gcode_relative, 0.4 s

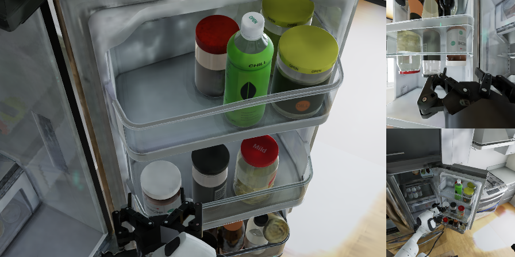R 432 -267 448, 59 -73 -34, 78 63 0, 86. Camera 128 88 1329, 30 -47 -83, -84 -54 0

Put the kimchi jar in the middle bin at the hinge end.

G91 G1 X-15.2 Y16.1 Z3.6 A0.2 B0.0 C-0.1 S85.8
